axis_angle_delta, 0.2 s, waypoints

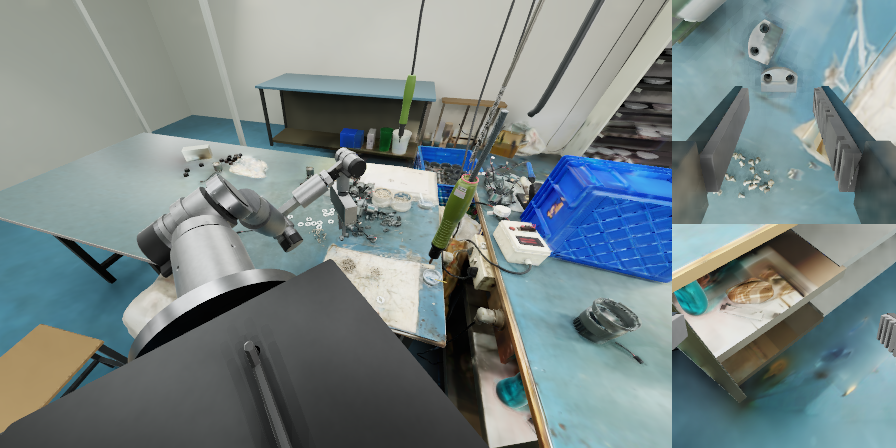R 398 -405 113, 78 -2 -63, -1 -100 1, 92. L 494 575 54, 0 0 -100, -25 -97 0, 32. Base. Head 57 43. Camera 112 48 677, 41 62 -67, 83 -56 0

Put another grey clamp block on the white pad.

right position: 0.0 0.0 0.0
left position: 0.0 0.1 -0.6; rotation: -0.53 0.57 0.63 0.2; gripper: 3.2
head: -0.1 0.0
